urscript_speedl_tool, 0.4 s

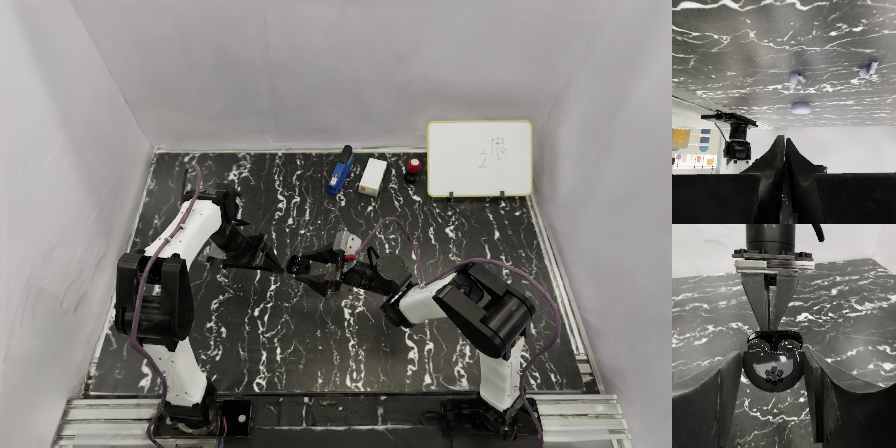R -67 820 412, -96 -12 25, 25 -3 97, 49. L -134 863 422, 45 88 -15, 24 4 97, 0. Camera 975, 0 84 54, 100 0 0

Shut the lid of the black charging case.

speedl(in_tool([-0.002, 0.000, 0.001, -0.01, 0.01, 0.01]), a=5) # right
rq_move(147) # right
speedl(in_tool([-0.008, 0.001, 0.027, 0.00, 0.00, 0.01]), a=5) # left
rq_move(255) # left
